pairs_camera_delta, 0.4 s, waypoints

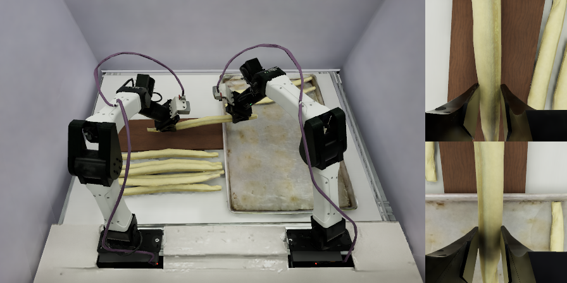R 79 -92 916, -60 38 71, -4 -89 45, 27. L -145 -62 920, 64 23 73, 17 89 -43, 26. Camera 859, 1 -50 -87

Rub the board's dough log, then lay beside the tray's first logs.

R: position x=-73 y=+18 z=-16 rotation rx=-1.1 ry=-7.8 rz=+6.3 grip=-15 | L: position x=-72 y=+9 z=-22 rotation rx=-2.1 ry=+2.3 rz=+0.5 grip=-14
